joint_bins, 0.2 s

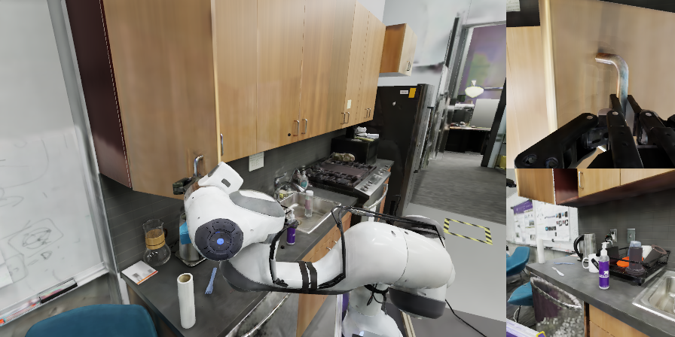R joints -63 -58 73 -90 -27 109 75, 513 271 726, 60 -80 -5, 80 60 2, 11. Camera 160 821 951, 31 -90 -30, -95 -33 0

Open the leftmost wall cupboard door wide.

126 127 129 131 130 128 127 126
